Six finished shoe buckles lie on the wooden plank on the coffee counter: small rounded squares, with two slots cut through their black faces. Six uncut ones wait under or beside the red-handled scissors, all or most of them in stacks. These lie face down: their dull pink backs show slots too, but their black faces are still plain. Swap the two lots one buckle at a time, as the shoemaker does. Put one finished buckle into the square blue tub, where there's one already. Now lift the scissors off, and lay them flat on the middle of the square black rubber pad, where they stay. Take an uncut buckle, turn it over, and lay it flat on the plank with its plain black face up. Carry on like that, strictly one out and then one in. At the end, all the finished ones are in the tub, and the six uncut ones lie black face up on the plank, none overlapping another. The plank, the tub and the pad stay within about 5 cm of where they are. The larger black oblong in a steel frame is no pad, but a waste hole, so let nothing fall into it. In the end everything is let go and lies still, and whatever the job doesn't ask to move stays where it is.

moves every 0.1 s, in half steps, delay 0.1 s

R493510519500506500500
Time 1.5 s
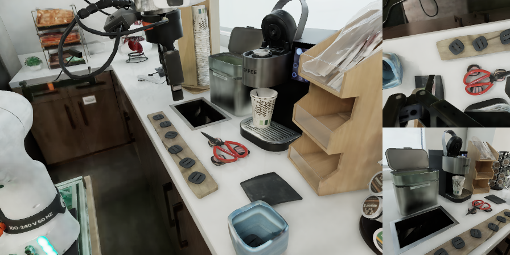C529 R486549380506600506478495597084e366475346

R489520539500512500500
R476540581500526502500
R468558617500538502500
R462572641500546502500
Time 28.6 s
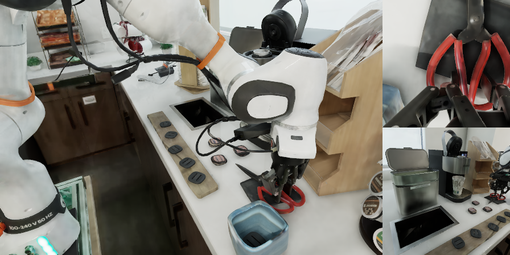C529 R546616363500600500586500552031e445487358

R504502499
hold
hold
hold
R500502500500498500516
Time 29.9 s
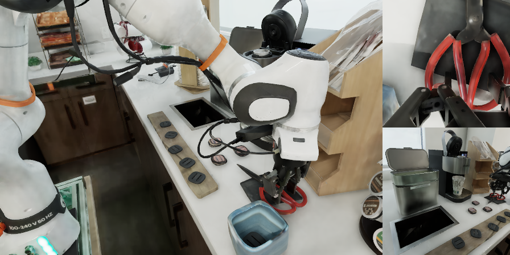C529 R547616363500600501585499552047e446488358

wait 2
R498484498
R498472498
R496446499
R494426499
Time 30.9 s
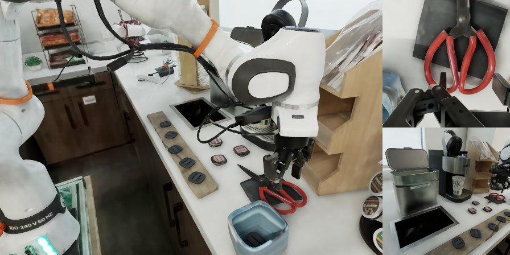C529 R548605365504600494586500551062e440483360

R371488620441520474518
R368492627438522470510
R376492624438522468500
R389490619436524469500
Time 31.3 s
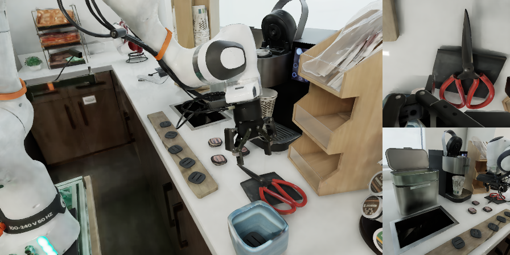C529 R532604385514592462590504542085e431479370

R412494623440522470500
R432502632444522473500
R458510640458518479500
R475520647467514486500
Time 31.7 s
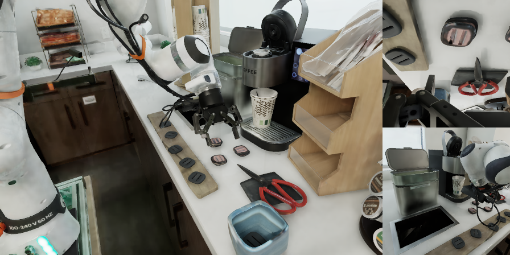C529 R515602406521573436594501533085e429482383

R491526630478510492500
R498530612487508498500
R503542575494508501500
R504550544496508503500
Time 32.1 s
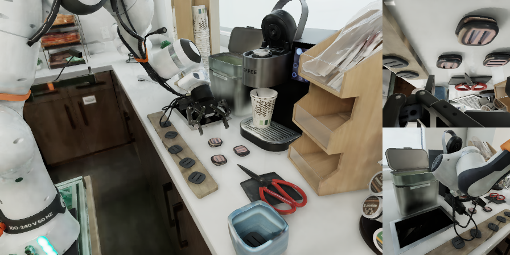C529 R512605426525565428595498531085e434491397

R499554518497508505500
R495554507497508505500
R494542503499506504500
R494530503499504504500
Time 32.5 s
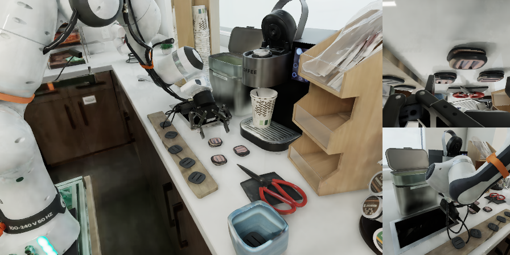C529 R512612430523564427596499530085e437497402

R494518503
R496510503
R496506503
R496504503
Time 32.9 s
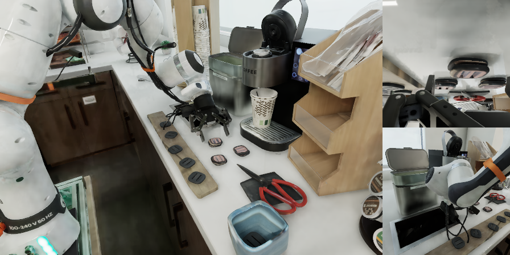C529 R512614430523564426596499529085e438499403

R494506503
R494506501
R494506501
R496502501
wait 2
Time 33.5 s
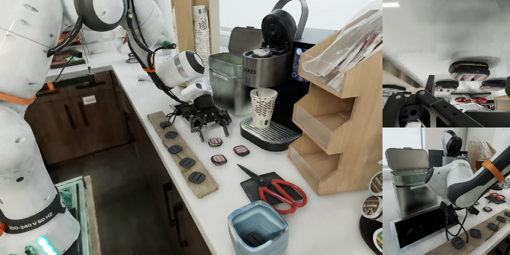C529 R512615430522564426596500528085e439500403

hold
hold
hold
R500498498500500500460
R500498498500500500460
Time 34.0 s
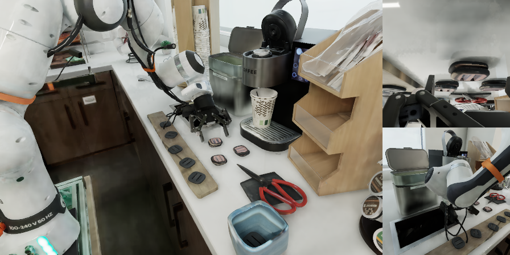C529 R512615430521564426596500528084e438500403

R500498498500500500460
R500498498500500500460
R500498498500500500460
R500498498500500500460
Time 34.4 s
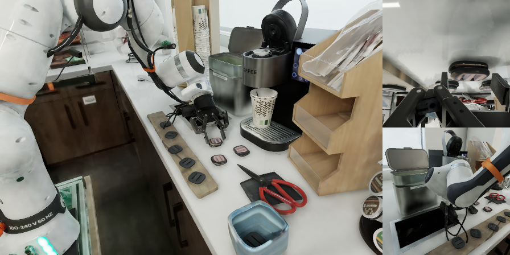C529 R512615430521564426596500528050e439500403

R498498500500500500460
R498498498500500500460
R498498498500500500460
R498498498500500500460
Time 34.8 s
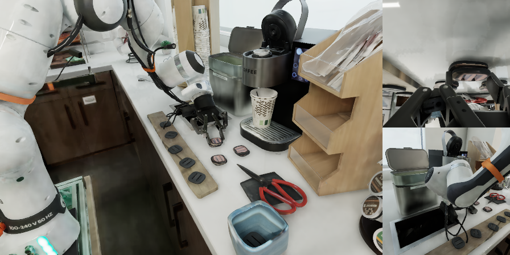C529 R512615430521564426596500528045e438500403

R498498498
R498498498
R498498498
R498498498
R498492498
R498484498
R500472500
R500462500
R498464500
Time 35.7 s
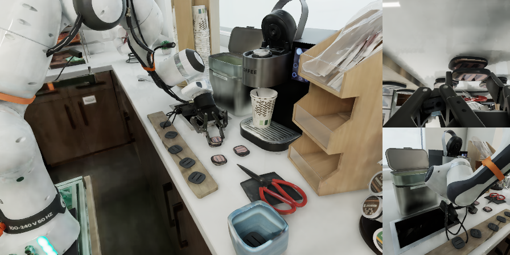C529 R512613430521564426596500528045e438499403

R498470500
R498482498
R498492498
R497498496
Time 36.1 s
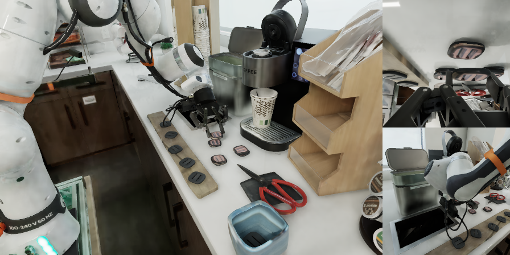C529 R512609430521564426596500528045e437497402

R497500496
R497500496
R497500496
hold
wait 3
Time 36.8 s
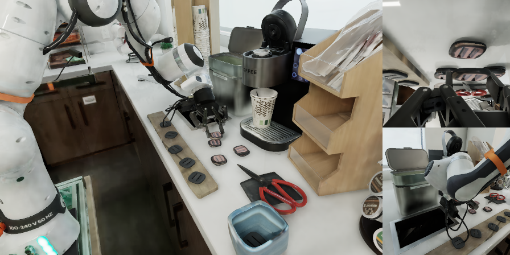C529 R512609430521564426596500528045e437497402

hold
hold
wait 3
R491494504511498504490
R481484507520498509490
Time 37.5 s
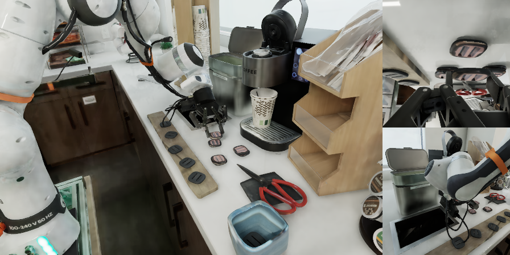C529 R512608430521564426596500528045e436496401

R452468527542496519490
R430454541560494528490
R409450557573492534490
R395452563579490535490
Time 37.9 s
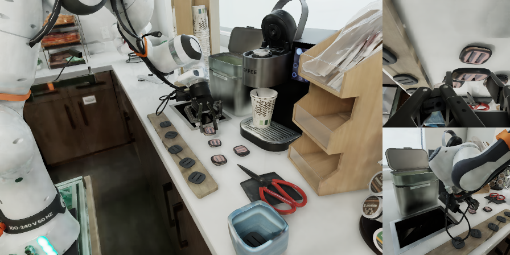C529 R505606436514579441595505529045e432489395

R388468567581490534490
R384484567581490532490
R386498567579492533490
R388502569579492533490
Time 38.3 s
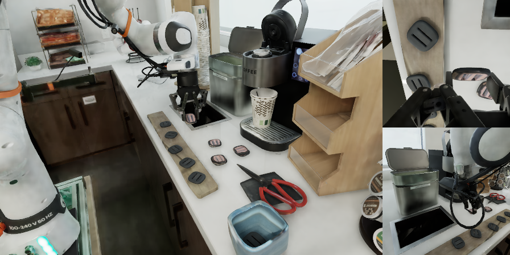C529 R488601448497598480592510537045e422478381

R393502570579492531490
R397502571579492531490
R405500574579494531490
R414500578578494529490
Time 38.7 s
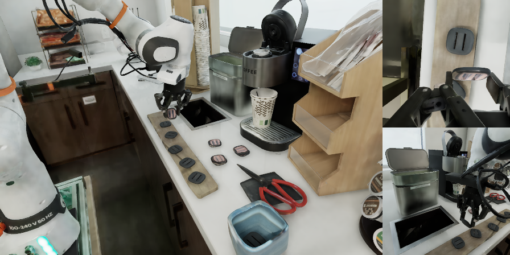C529 R469601461477595521588511545045e415474376

R430500588576494529490
R444500597577494531490
R453502604575492533490
R462504608575492535490
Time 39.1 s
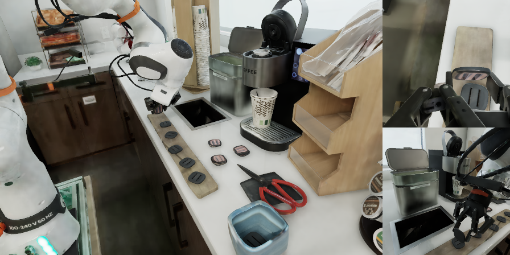C529 R456600473462574555585506552045e416475376

R477510600564492531490
R489514589554494527490
R502528569536496518490
R507538552522498512490
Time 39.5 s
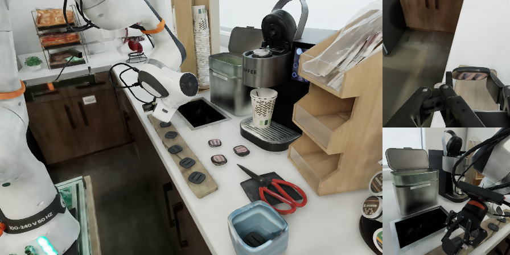C529 R449602484451549572583500556045e427480381

R511542537514500510490
R509544529510500508490
R510534525507502507490
R512524522505502507490
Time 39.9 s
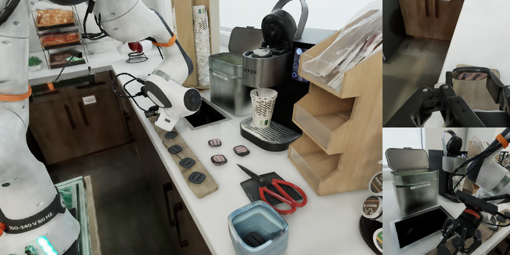C529 R449608487449543574582499557045e434485384

R514514522503502506490
R514506520503502506490
R513502518
R511502516
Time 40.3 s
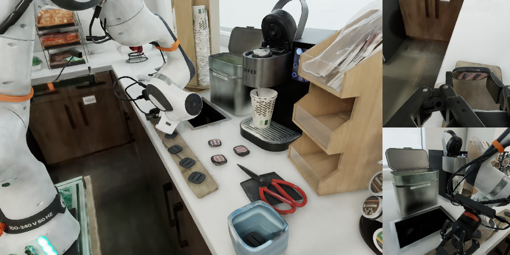C529 R449610488449542575582499557045e437487385

R511502516
R511502516
R509502515
R506502511
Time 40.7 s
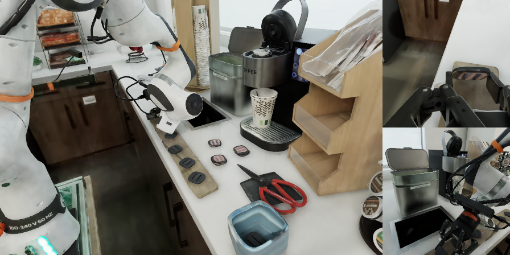C529 R450610489449542575582499557045e438487385

R503502506
hold
R498496500
R498494498
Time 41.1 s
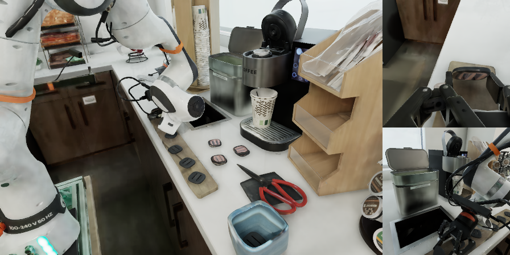C529 R451611490449540576583500556045e440489386

R498496498
R498496498
R497496496
R499496496
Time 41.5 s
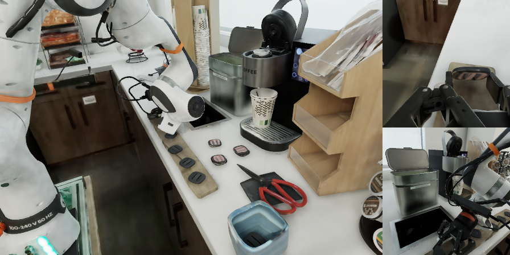C529 R451611490448540576583500556045e440489386

R499500496
R499502496
R499502496500500498514
R499502496500500498513
R499502496500500498513
R499502496500500498507
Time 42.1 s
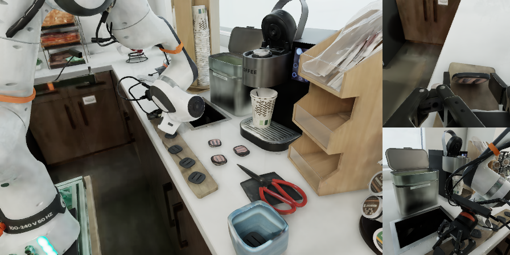C529 R451611490448540576583500556054e440489386

R499502496
R499504496
R499502496
R499502496
R499502496
R499502496
R499502496
R500492498
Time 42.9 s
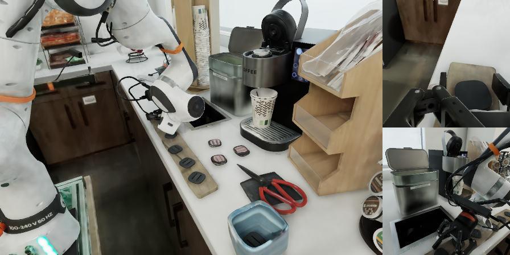C529 R450611490448540576583501556058e439489386

R502480498
R503460495496494491527
R504444489493488485527
R508446478483474471525
